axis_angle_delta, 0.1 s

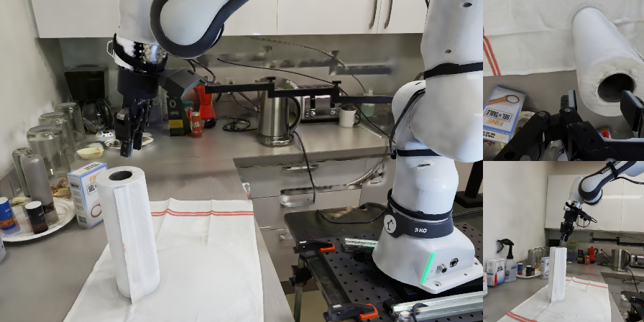R 138 571 540, 6 22 -97, -96 28 0, 48. Camera -520 463 795, 90 -16 -41, -18 -98 0

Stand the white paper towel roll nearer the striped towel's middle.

position: -0.6 -2.0 3.4; rotation: -0.89 0.32 -0.33 1.3; gripper: 4.8
